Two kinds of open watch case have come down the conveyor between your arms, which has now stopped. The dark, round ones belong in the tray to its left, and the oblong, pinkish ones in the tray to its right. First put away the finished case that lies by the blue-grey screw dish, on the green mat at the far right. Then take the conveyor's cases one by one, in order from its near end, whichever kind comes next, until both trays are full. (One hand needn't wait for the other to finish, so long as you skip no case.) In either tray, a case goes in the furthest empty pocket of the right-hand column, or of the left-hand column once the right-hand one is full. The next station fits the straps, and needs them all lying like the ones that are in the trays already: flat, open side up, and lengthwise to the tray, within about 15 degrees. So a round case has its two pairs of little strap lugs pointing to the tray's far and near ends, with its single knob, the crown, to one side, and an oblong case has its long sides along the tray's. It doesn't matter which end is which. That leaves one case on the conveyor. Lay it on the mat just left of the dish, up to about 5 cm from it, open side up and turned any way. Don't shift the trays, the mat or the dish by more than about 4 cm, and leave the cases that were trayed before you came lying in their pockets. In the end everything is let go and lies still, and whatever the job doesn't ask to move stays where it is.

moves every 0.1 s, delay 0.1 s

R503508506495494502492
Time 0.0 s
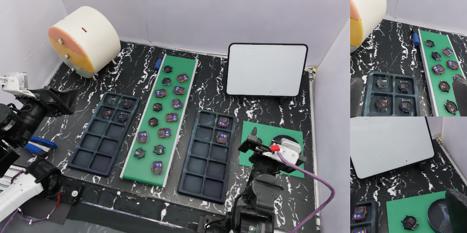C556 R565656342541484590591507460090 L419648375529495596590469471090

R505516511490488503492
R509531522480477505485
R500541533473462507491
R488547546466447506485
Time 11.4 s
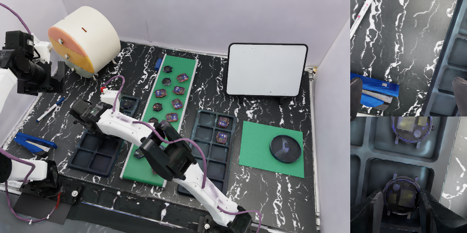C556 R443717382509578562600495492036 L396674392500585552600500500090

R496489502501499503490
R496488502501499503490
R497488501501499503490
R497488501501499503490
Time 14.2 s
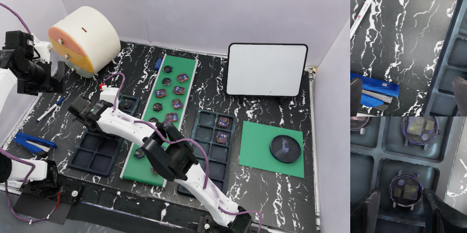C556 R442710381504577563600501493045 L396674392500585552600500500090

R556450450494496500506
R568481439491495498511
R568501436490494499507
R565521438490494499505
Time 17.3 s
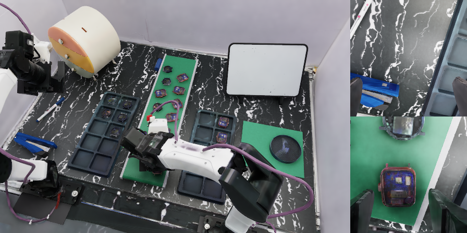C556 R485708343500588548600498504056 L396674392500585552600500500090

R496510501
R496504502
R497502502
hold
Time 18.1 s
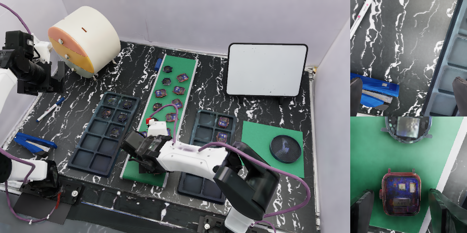C556 R484711343499587549600499504056 L396674392500585552600500500090

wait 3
R500499500500500500466
R500500500500500500466
R500500500500500500475
R501500500500500500489
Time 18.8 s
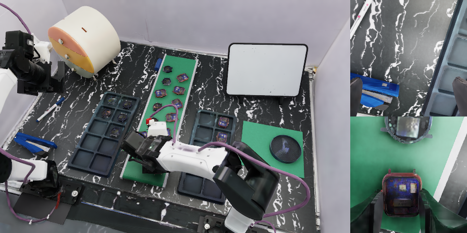C556 R484711343499587549600499504036 L396674392500585552600500500090

R501500500500500500488
R500499500500500500488
L509503496499503500492
L518506492499506500492
L535512483499511500485
L548518475499515500490
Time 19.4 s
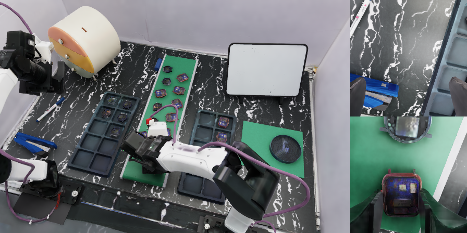C556 R484712343499587549600499504036 L398674392501585552600500497082

R498483502501500502490 L560524466499517500485
R495466503502500504490 L564526464499518500491
R510457507502502504490 L570528463499519500485
R524449513503504505490 L572530462499519500490
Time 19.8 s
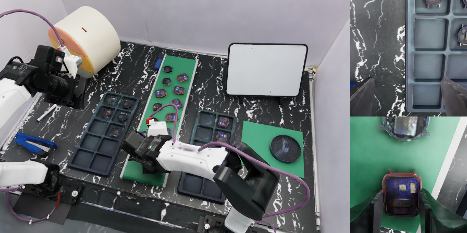C556 R484710343500588548600498504036 L418680382513586549596500473065

R552454519503507504490 L573531462499518500493
R574462525502510501490 L574532463500517500500
R590479527501512499490 L572535466500516501500
R598494524499511497490 L570537468500516501500
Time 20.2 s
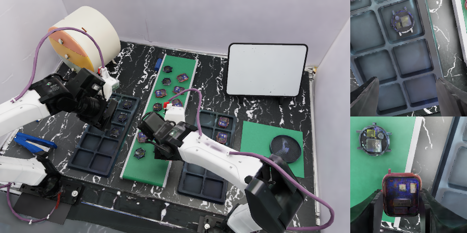C556 R494697349498585552600504497036 L440687371525587543587500450057

R595514522497509496490 L563537472501514500500
R587524523497507497490 L558537475501513499500
R567532522499503499490 L545532480501510498500
R551535522501500501490 L536527484501508498500
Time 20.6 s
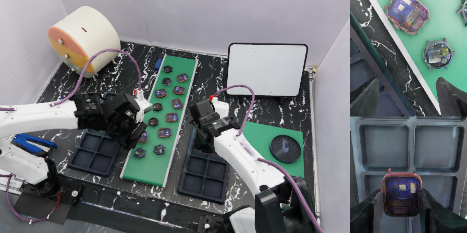C556 R527699355512587548597499477036 L461698360531588535574501433057

R525530518502497501490 L520517491502504499500
R509525514502495502490 L510510495
R498511513504495502490 L501507497
R497502512505496502490 L498505498
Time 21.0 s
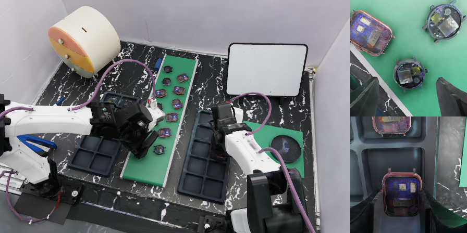C556 R540711357515589542596497473036 L471704357535587533569500428057

R497498510504497502490 L496506497
R498498508503498501490 L495506497
R498499506 L495506497
R499499505 L495505498
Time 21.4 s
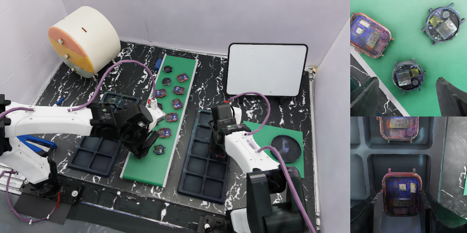C556 R540712359512589545597498476036 L471704357536587534569500428057

R499499505 L497503499
R499499504
R500499502
hold
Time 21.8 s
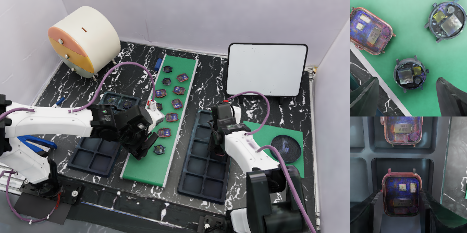C556 R539712360511588546597499478036 L470705356534587535570501428057

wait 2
R500504500 L500506499
R498509500 L500512497499501500500
R499509500 L500517497
R499509498 L501519497
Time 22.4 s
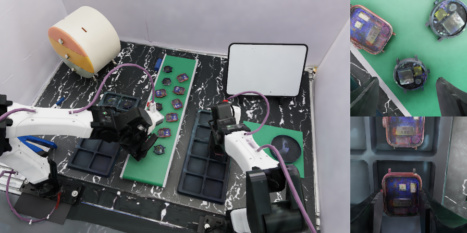C556 R539713360511588547597500478036 L469707356534588534570501428057

R499504499 L503516498
R499502499 L505511499
R499502499 L506505500
R499502498 L506501500
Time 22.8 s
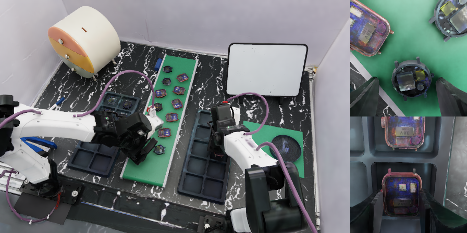C556 R539714360511588547597500478036 L469712355533588534569502428057

R499507498 L504501500
R500512498 L502502499
R500513499 L501502499
R500512500 L501502499
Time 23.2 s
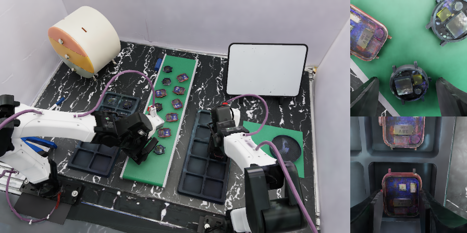C556 R539716360511588546597499478036 L470712355534587534569501428057

R500505502
R500501503
R500500503
hold
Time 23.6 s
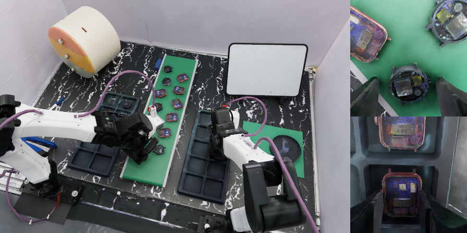C556 R539718360511588546597499478036 L470712356535587534569501428057

hold
hold
hold
hold
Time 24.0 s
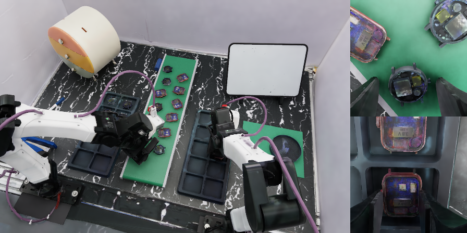C556 R539718360511588546597500477036 L470712355535587534569501428057

R501500499500500500514 L499501499500501500466
R501500499500500500509 L499501500500501500466
R500500499500500500507 L498500500501500500475
R500499500 L497501501501500501488
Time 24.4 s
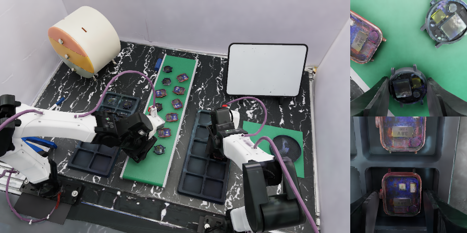C556 R539718360511588546597500477045 L471712355536587533569499427036

L497500501501500501488
L497500501501500501488
L497500501
L497500501
L497500501
R500479503503500500500 L497501501
R499459507505500500500 L497501501
R499447506504500500500 L500484502502500499490
R499440505504500500500 L503467503502500497490
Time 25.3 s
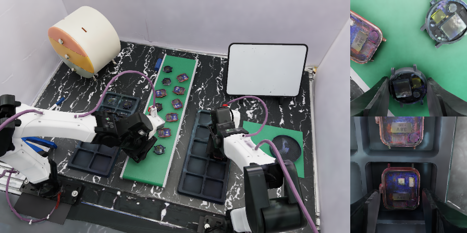C556 R539714360511587547597500477044 L471712355536587533569499427036

R501454498500500500510 L485461509502495497490
R502470489495500499510 L469455516503489496490
R503485487493500499508 L444467525503481496490
R502493489494500499500 L424485531502475498490
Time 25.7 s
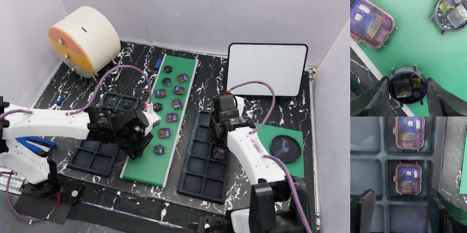C556 R539700362511586551597501477053 L467705356536587535572498430036

R501496493496500499500 L419513528500474503490
R500496496 L425529522499477505490
R500495499 L455527512500487504490
R500494501 L478520507501494502490
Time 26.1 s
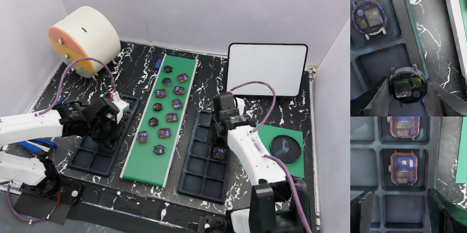C556 R539700360512588547597499477054 L443710364523588541588500452036

R500494502 L499504507504500498490
R500494502 L506496510505501496490
R500495502 L506494509504501497490
R500498501 L505494507504501498490
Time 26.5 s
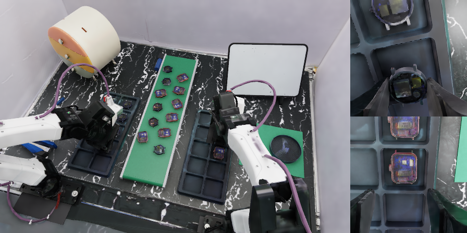C556 R539699360512588547597499477054 L439714364520589541589500455036

L503494505503501498490
L503494505503501499490
L502495505503501499490
L502495504
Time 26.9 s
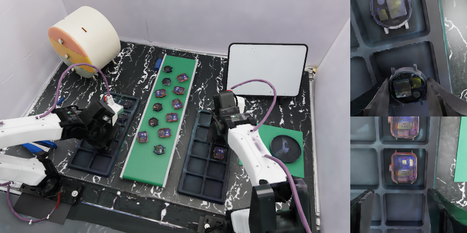C556 R539699360512588547597499477054 L439714365521588542589500455036

L502495504
L501495503
L501496502
L501497502
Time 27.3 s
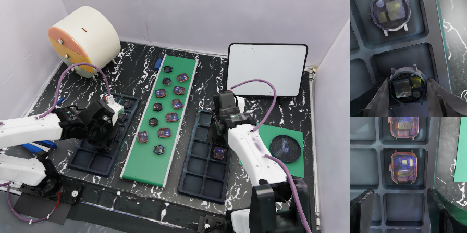C556 R539699360512588547597499477054 L440713365522588543589500454036

L500498502
L500498502
L501498501
L501498501
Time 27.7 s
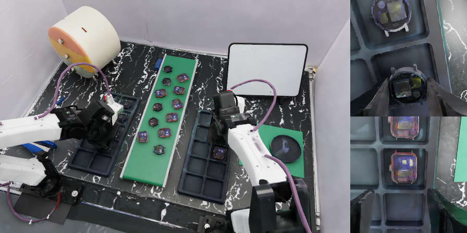C556 R539699360512588547597499477054 L440713365522587543589501454036

hold
hold
hold
hold
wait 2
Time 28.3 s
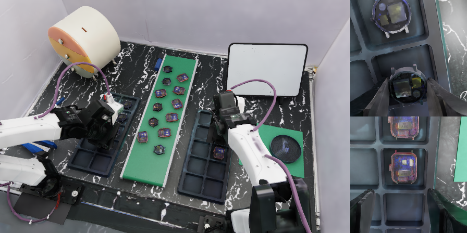C556 R539699360512588547597499477054 L440713366522587544589501454036

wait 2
L499504500
L498507500499499500490
L498507500
L498507500
L497507500
L497508499
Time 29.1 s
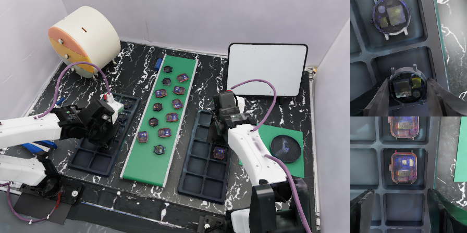C556 R539699360512588547597499477054 L440712366523587544589500454036

L497508498
L497508497
L497512496
L498514498
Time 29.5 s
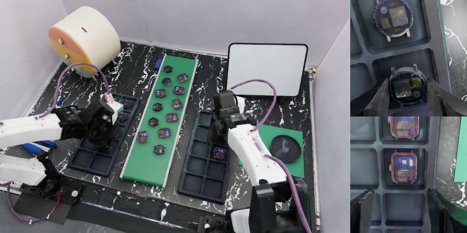C556 R539699360512588547597499477054 L440713367522587545589500455036

L499514499
L501511500
L503505501
L504501501
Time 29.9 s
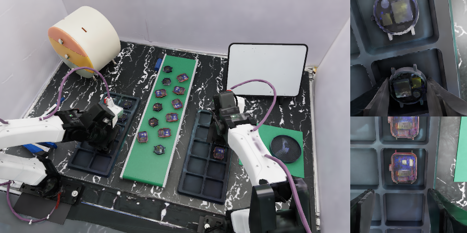C556 R539699360512588547597499477054 L439718366520588543589501455036

L503499500
L502500499
hold
hold
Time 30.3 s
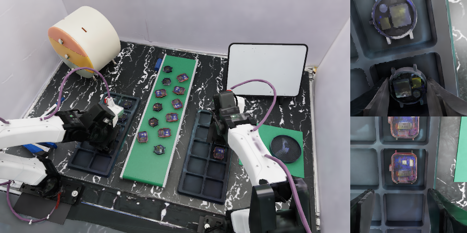C556 R539699360512588547597499477054 L439718366521587544589501455036

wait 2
L500500499500500500514
L500500499500500500509
L500500499500500500507
hold
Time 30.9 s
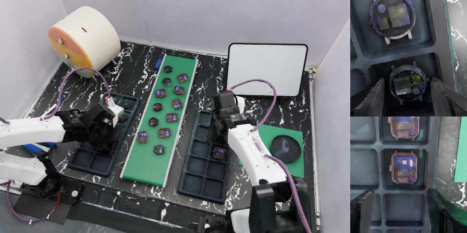C556 R539699360512588547597499477054 L439718366522587544589500455046

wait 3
L502481502502500498500
L504462504503500497500
L516447501503509497500
L530438500503517497500
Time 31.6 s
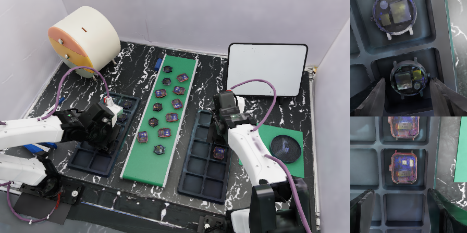C556 R539699360512588547597499477054 L439717366522587544589500455045

L548446492501533500504
L558460484500545503500
L568482480499556506509
L576495479500562506506
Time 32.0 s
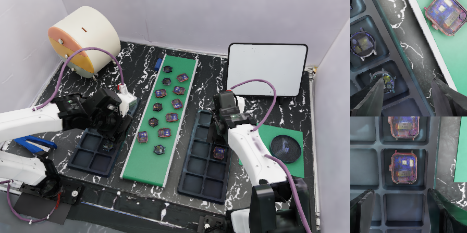C556 R539699360512588547597499477054 L452699367536584542578498437048

L577507480500564504505
L579512482501564501500
L568512486501556498500
L559510488501548496500
